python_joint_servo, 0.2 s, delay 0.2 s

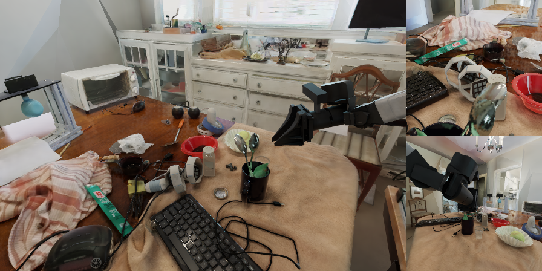R joints -22 101 62 16 -51 -18, 471 -56 168, 82 51 -25, 53 -85 -1, 26. Camera 373 522 509, 46 -73 -51, -85 -53 0
arm.servo_j([-0.383, 1.770, 1.076, 0.288, -0.897, -0.321])
arm.gripper.move(0.026)

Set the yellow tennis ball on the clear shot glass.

arm.servo_j([-0.366, 1.722, 1.209, -0.037, -0.504, -0.357])
arm.gripper.move(0.067)
